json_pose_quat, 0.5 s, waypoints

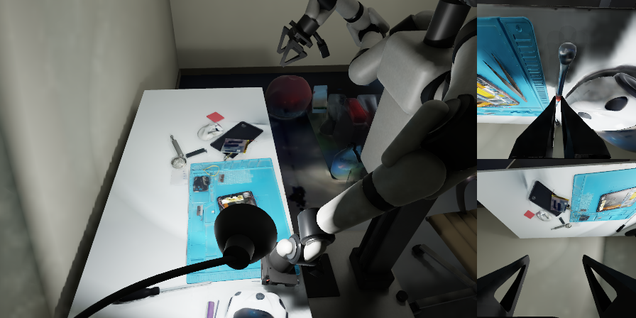R 284 -256 353, 58 -1 -81, 3 100 0, 89. L 374 301 32, 33 0 -94, -4 100 -1, 8. Camera 456 667 762, -3 -74 -67, -100 4 0
{"right": {"position": [0.284, -0.256, 0.353], "rotation": [0.304, 0.014, 0.952, -0.003], "gripper": 0.089}, "left": {"position": [0.374, 0.301, 0.032], "rotation": [0.166, -0.020, 0.986, -0.002], "gripper": 0.008}}

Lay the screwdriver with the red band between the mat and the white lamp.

{"left": {"position": [0.380, 0.302, 0.020], "rotation": [0.171, -0.014, 0.985, 0.000], "gripper": 0.000}}
